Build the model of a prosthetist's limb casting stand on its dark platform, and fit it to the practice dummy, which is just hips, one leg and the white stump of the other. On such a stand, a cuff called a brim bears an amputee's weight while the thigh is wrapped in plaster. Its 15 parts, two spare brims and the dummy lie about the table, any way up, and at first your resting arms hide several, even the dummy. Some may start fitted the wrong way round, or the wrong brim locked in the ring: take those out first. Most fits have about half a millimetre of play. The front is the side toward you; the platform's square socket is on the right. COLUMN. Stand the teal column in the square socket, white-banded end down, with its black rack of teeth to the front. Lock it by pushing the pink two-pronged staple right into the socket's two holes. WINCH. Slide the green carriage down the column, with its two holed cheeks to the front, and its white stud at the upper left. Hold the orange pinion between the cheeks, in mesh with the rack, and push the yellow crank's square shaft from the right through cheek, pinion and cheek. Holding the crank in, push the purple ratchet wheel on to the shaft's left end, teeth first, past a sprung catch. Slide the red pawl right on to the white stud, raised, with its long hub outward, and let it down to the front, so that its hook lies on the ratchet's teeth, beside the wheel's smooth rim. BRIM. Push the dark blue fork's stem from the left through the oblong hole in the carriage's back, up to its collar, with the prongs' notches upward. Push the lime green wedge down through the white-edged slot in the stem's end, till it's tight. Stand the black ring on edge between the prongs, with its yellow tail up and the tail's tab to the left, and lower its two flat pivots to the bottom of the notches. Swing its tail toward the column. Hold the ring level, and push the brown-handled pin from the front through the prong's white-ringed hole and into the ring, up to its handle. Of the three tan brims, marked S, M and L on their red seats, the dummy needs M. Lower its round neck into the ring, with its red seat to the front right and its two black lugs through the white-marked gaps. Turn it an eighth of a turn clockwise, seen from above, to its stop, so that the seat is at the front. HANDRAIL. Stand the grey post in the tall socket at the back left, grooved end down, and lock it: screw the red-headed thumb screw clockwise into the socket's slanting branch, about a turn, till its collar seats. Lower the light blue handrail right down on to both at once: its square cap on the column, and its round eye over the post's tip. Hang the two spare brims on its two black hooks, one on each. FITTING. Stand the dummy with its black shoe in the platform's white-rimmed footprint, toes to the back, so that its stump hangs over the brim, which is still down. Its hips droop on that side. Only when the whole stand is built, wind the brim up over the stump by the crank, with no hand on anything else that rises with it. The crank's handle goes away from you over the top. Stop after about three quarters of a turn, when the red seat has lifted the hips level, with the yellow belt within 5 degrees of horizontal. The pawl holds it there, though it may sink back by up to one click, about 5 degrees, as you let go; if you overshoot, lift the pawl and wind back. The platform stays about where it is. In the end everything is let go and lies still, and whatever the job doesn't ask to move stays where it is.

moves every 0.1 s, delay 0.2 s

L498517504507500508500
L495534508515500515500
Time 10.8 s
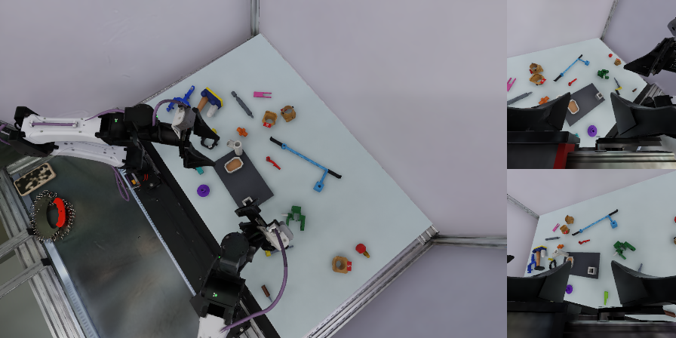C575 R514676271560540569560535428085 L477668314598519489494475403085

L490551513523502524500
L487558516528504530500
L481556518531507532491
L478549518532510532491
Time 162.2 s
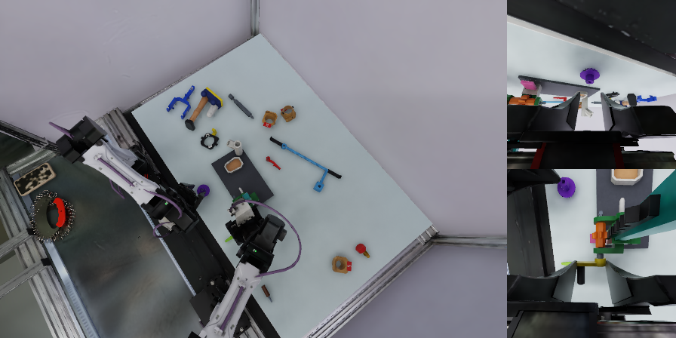C575 R493721266460571557584504554060 L451725293513596523415499553043

R497497510501501501490
R496497511502500502490
R495496512503500503490
R494495513504499502490
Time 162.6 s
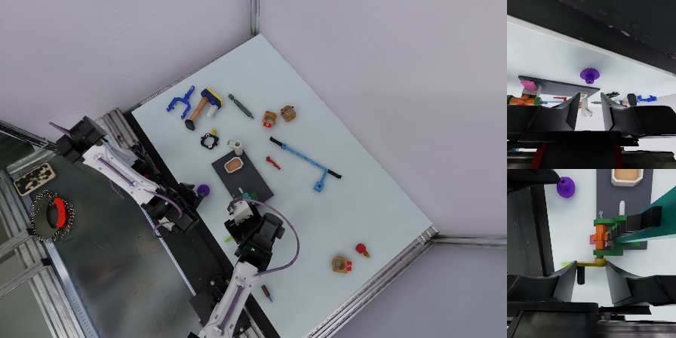C575 R492721267461572557584503554060 L451725293513596523415499553043

R495497511502499502490
R496498508501499501490
R497499507
R497499506
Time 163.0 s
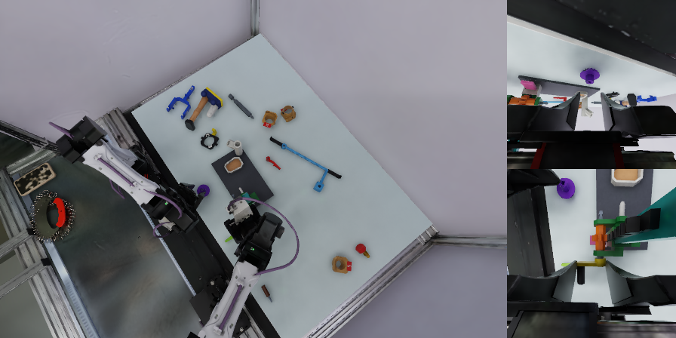C575 R492721267461572557584504554060 L451725293513596523415499553043

R497499506
R497500506
R497500506
R497500506
R497499506
R497499506
R499499503
R500499502
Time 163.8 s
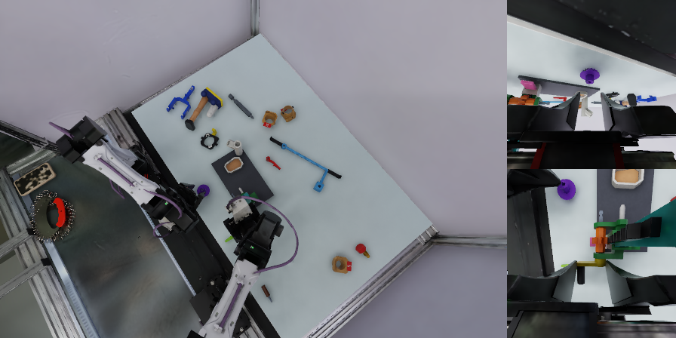C575 R492721268460572556584503555060 L451725293513596523415499553043

R500499502
R500499502 L503510501499494500500
R500499502 L505521503498488501500
R500499502 L506528504499489501500
R500499502 L505533506499492501500
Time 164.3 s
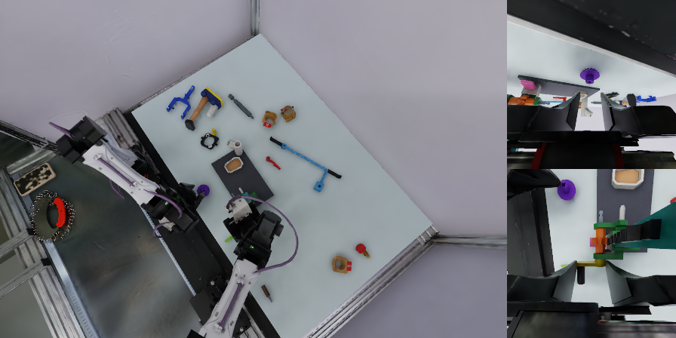C575 R491721268460572556584504555060 L451726293514596523415500552043

R500499501 L503528505499496501500
R499499501 L500524505
R499499502 L500519505
R500499502 L498517505
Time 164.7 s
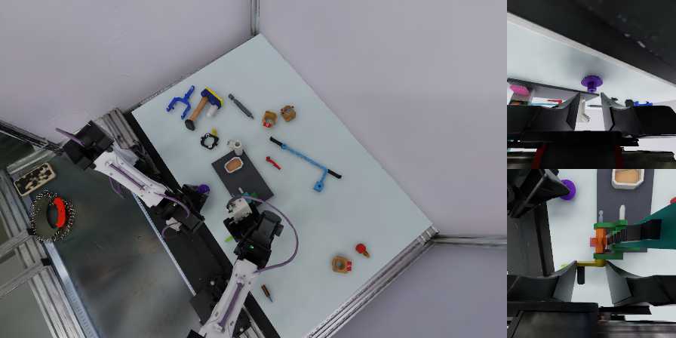C575 R491721268460572556584504555060 L453732294513596523411501546043

R500499501 L496514505501499503500
R500499501 L496512505501499503500
R499499501 L495512506501499504500
R499499502 L495511506501499504500
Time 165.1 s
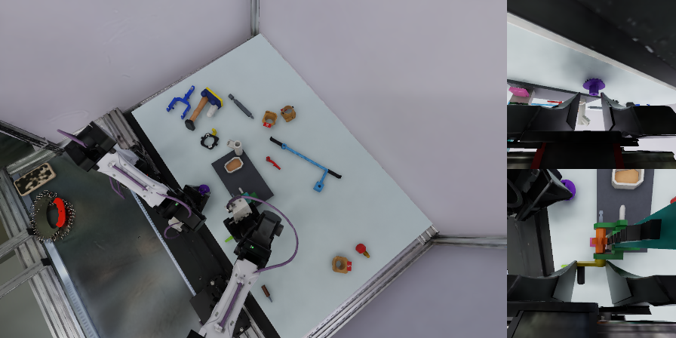C575 R491721268460572556584504555060 L454733294514596522411502545043

R500499501 L495511506501499504500
R500499501 L495510505501499503500
R500499501 L496506503
R499499501 L498502500
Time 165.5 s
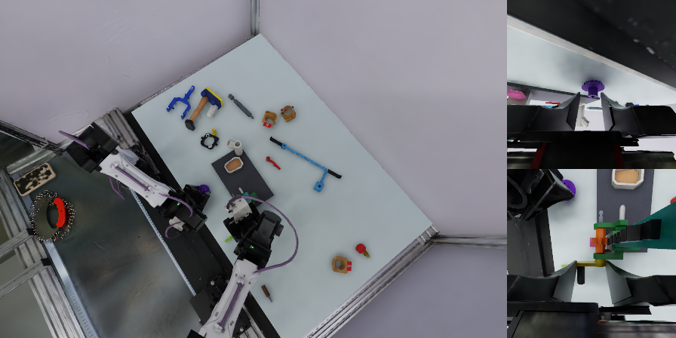C575 R491721268460572556584504555060 L454735295512596523410501544043

R500499502
R500499501
R499499501
hold
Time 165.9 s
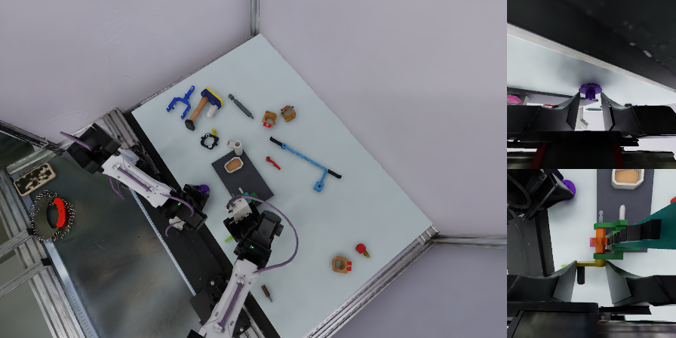C575 R491721268460572556584504555060 L453736295511597524410499544043

L500499500500501500466
L500499500500501500466
L500500500500500500476
L500499500500500500490
L500499500500500500489
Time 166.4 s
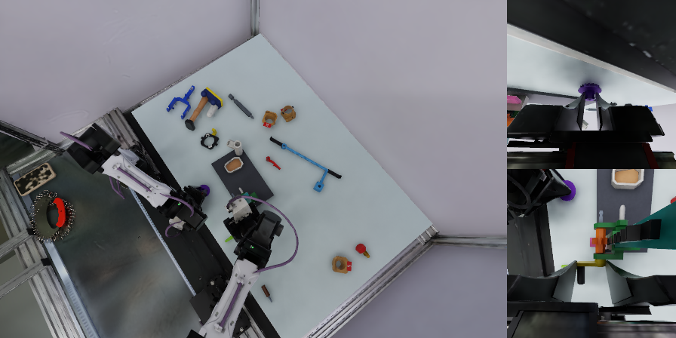C575 R491721268460572556584504554060 L453736295511597523410499544020

L500499500500500500489
hold
hold
hold
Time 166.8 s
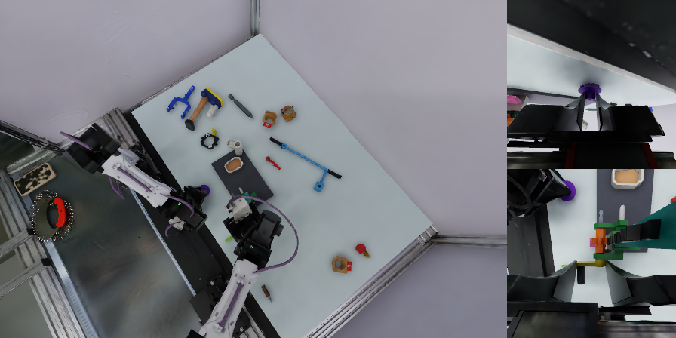C575 R491721268460572556584504554060 L453736295511597523410499544020

hold
L496487502501500502490
L492474505502500504490
L494452506494498499490
L499432505485495493490
L504424509472493483490
L505427513464492477490
L510444514461494473490
